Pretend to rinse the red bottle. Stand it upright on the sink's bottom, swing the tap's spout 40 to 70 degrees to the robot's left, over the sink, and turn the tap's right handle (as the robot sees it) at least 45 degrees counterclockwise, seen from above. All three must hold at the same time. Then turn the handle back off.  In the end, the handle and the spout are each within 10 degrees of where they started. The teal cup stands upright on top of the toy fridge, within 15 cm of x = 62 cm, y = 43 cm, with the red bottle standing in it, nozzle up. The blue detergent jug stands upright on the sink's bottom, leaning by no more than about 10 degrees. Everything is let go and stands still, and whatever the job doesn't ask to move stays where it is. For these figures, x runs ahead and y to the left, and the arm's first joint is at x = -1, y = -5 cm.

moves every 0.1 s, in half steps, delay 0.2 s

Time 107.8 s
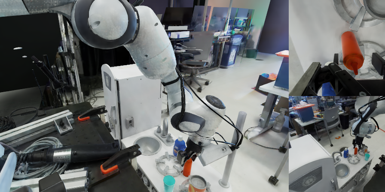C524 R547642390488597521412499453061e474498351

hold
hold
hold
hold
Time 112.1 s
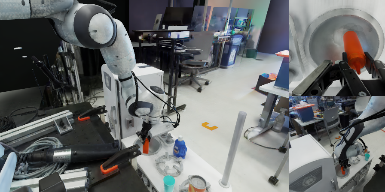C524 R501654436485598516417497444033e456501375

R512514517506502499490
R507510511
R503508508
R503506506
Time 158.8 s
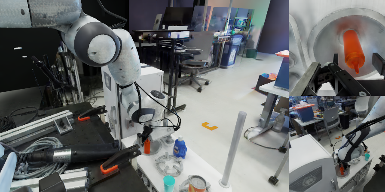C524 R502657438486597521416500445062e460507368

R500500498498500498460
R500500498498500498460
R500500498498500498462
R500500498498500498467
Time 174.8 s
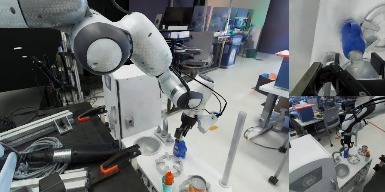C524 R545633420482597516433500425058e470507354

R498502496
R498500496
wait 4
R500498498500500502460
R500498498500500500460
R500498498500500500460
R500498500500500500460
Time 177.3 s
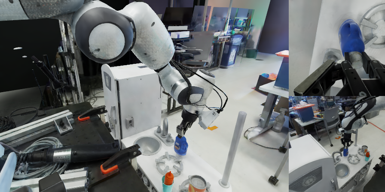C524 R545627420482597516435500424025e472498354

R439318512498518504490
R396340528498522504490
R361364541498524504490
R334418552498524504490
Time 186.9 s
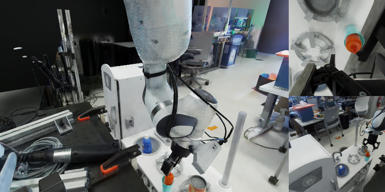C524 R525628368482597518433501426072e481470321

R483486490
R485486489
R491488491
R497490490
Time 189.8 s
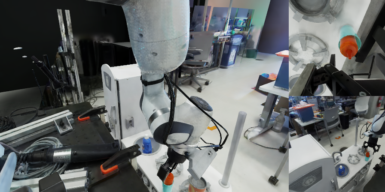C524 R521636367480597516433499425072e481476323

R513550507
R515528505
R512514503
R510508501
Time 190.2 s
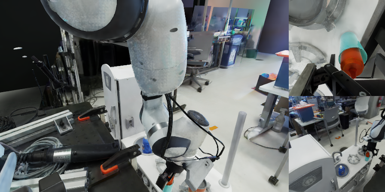C524 R521646367480597516433499426072e482486324

R506506501
R504506502
R502506502
R500506500
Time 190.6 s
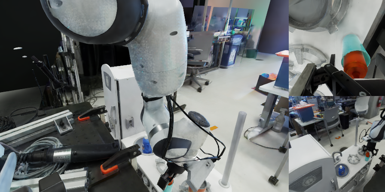C524 R523647368481597516433499426072e482487324

hold
hold
hold
hold
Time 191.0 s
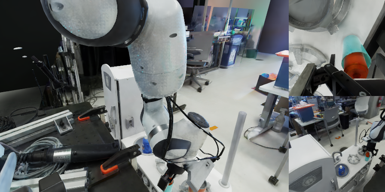C524 R523648368481597516434500425072e482488324

hold
hold
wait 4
R500498502500502500460
R500498502500502500460
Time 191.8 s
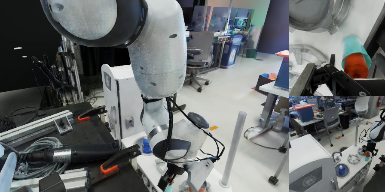C524 R523648368481597516434500425072e482488324

R500498502500500500460
R498498500498500500460
R498498500498500500460
R498498500498500500460
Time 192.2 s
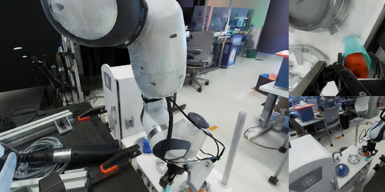C524 R523648368481597517434500425048e482488324

R500498498498500500460
hold
hold
hold
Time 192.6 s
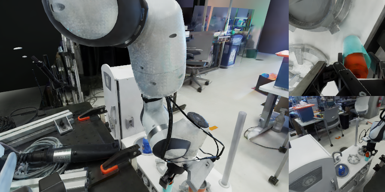C524 R523648368482597516434500425048e482488325

hold
R500482498
R500468498
R495424507
R489382513
R477340534
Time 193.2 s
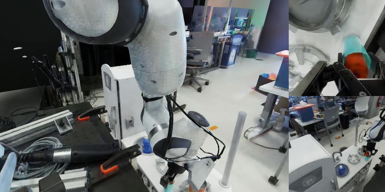C524 R524647368482597516434500425048e482486325

R465312554
R449302573
R438302584
R431312593
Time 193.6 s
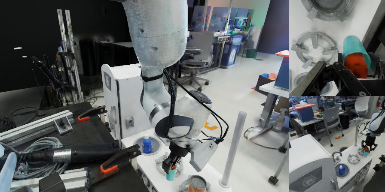C524 R525625375484597517433502425048e479468327

R429322597
R428332603
R430340605
R432350611
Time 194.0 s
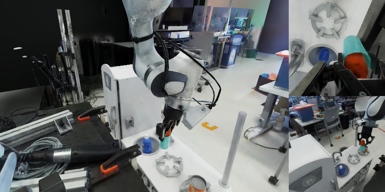C524 R519602390483597517434501425048e473450331

R435356615
R437362621
R438368625
R440374628
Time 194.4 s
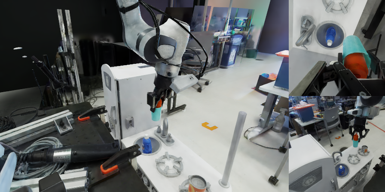C524 R511581409482597517434501425048e463437337

R445378634
R449384641
R450390647
R450398653
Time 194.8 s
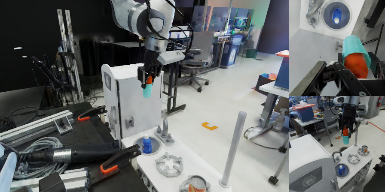C524 R500561433483597516434501425048e453430344

R451406657
R453420663
R456432669
R462466666
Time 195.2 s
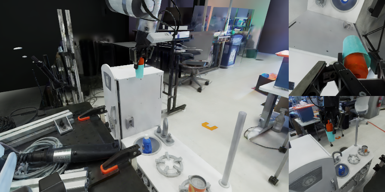C524 R490545456483597516434501425048e448430353

R469494664
R486540630
R502576600
R518590561
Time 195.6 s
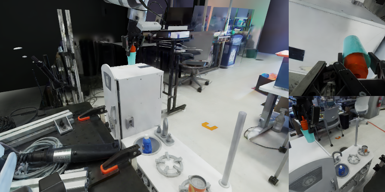C524 R479538480481597517435501424048e446437363

R529586531
R534562515
R533538511
R529518509
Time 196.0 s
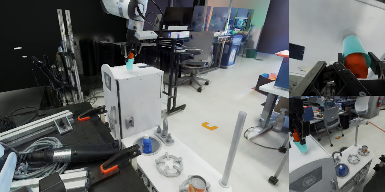C524 R478550486480597515435498424048e447446370

R525506510
R523504508
R521506506
R521508506
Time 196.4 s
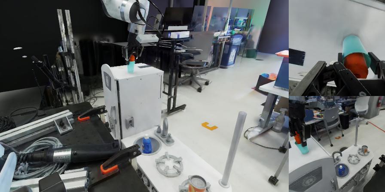C524 R479552486480597515434498425048e448449371

R521508506
R518508504
R513506505
R506504501
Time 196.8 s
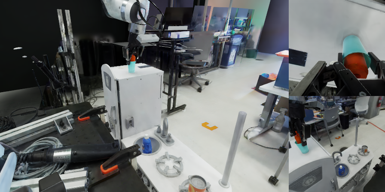C524 R481553487481597515434499425048e449450372

R502504500
R498504498
R496504498
R496504498
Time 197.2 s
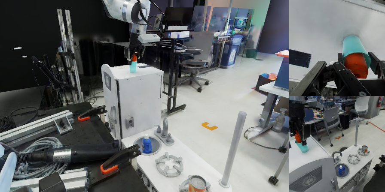C524 R482553487482597516434500425048e449450372

R496504496
R496504496
R496504496
R496504496
R496504496
R496504498500500502526
R496504498500500500526
R496504498500500500526
R498498498500500500518
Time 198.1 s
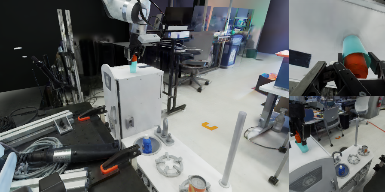C524 R482553487482597516434500425052e449451372

R500492500500500500509
R500492498
R500492498
R500492498
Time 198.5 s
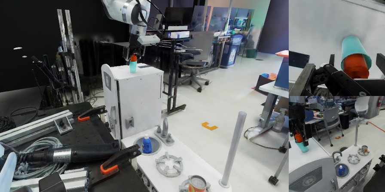C524 R481554487481597516434499425074e449451372

R502492498
R502492498
R502494498
R500494498
R500480498
R500466498
R499438494
R497414488
R494390476
R493376469
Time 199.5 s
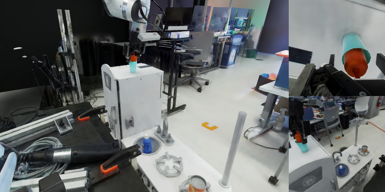C524 R482548488482597516434500425074e448448371

R491394467
R487422467
R485460473
R484488479
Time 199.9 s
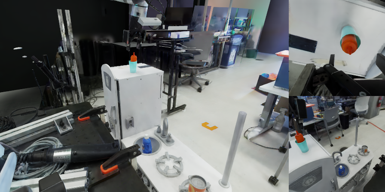C524 R483530485483597516434501425074e447441367

R485504485
R487508489
R489504493
R491500495
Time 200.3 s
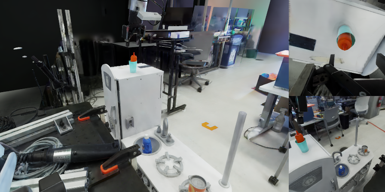C524 R482528483483597515434500425074e446438365

R494498497
R496498496
R498498498
hold
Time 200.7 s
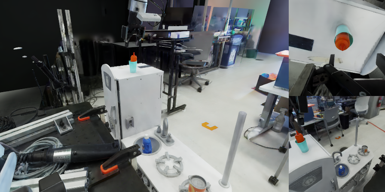C524 R481529483482597515433499426074e446438365

hold
hold
hold
hold
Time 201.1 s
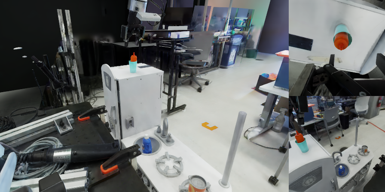C524 R481528482481597515433499426074e445438365

hold
hold
hold
hold
hold
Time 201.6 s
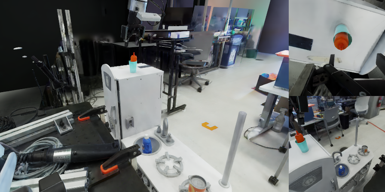C524 R481528482481597515434499425074e445438365

hold
hold
hold
hold
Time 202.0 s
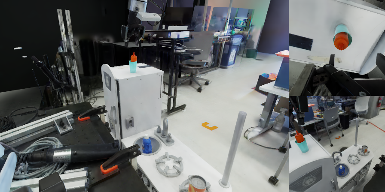C524 R481528482481597515434499425074e445438365

done
